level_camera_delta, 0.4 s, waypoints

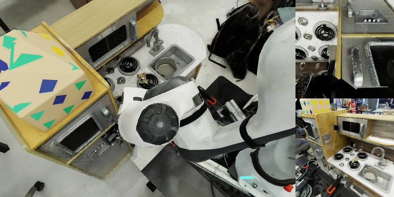R -90 613 215, -31 90 31, -71 0 -70, 82. Camera 976, 0 89 45, 100 0 0

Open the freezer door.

R458534541499501499462
